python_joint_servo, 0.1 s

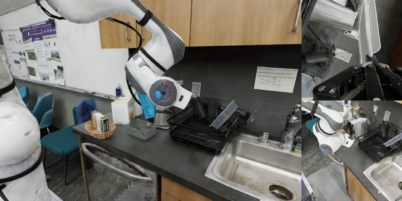R joints -14 -12 -19 -146 104 123 -68, 542 -141 325, 88 43 -19, 1 38 93, 4. Camera -126 -474 491, 81 51 -28, 52 -85 -1
arm.servo_j([-0.247, -0.204, -0.328, -2.557, 1.819, 2.145, -1.187])
arm.gripper.move(0.004)

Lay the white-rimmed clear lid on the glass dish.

arm.servo_j([-0.182, -0.400, -0.253, -2.763, 1.943, 2.173, -1.156])
arm.gripper.move(0.000)
